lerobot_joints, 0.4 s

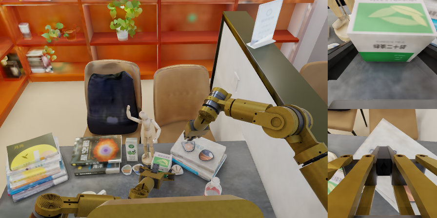R joints -160 -96 121 -45 126 50 51, 695 -156 136, 50 4 -86, 9 -100 1, 0. L joints 33 98 15 -45 -12 51 -96, 612 -15 19, 73 -22 -64, -29 -96 0, 91. Camera -111 15 1014, 76 -4 -65, -5 -100 1
{"right_j1.pos": -159.7, "right_j2.pos": -96.3, "right_j3.pos": 121.1, "right_j4.pos": -44.7, "right_j5.pos": 125.8, "right_j6.pos": 49.8, "right_j7.pos": 50.9, "right_grip.pos": 0, "left_j1.pos": 33.1, "left_j2.pos": 98.3, "left_j3.pos": 15.2, "left_j4.pos": -45.0, "left_j5.pos": -11.5, "left_j6.pos": 51.2, "left_j7.pos": -95.8, "left_grip.pos": 100}

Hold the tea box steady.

{"right_j1.pos": -159.7, "right_j2.pos": -96.3, "right_j3.pos": 121.1, "right_j4.pos": -44.7, "right_j5.pos": 125.8, "right_j6.pos": 49.8, "right_j7.pos": 50.9, "right_grip.pos": 0, "left_j1.pos": 33.1, "left_j2.pos": 98.5, "left_j3.pos": 15.2, "left_j4.pos": -44.6, "left_j5.pos": -11.6, "left_j6.pos": 51.0, "left_j7.pos": -95.7, "left_grip.pos": 82}
